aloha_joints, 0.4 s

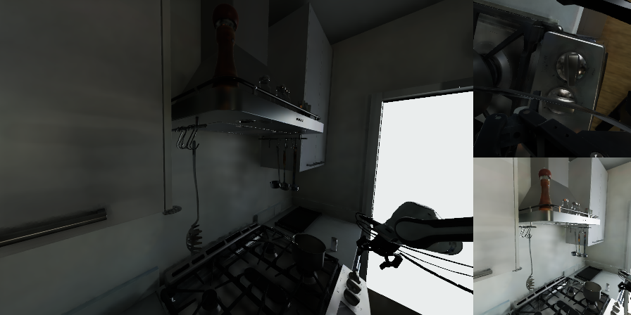R joints 18 -36 -57 -152 -17 144 -147, 395 -228 135, 36 11 -92, -77 -52 -37, 87. Camera 94 637 677, 89 -45 -9, -45 -89 2
[0.316, -0.622, -0.993, -2.657, -0.303, 2.519, -2.572, 1.00]

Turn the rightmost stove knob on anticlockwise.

done
